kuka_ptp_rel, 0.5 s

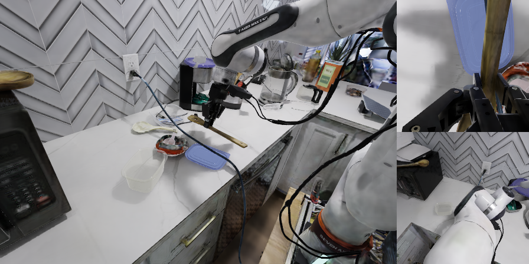R joints -3 -3 -12 -125 22 117 -22, 506 -59 110, 1 34 -94, 9 94 34, 23. Camera 163 511 504, 47 -69 -55, -80 -60 7

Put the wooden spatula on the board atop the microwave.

PTP_REL {A1 1.99, A2 -2.46, A3 4.00, A4 6.34, A5 7.24, A6 -3.59, A7 11.79}
GRIP(0.2)
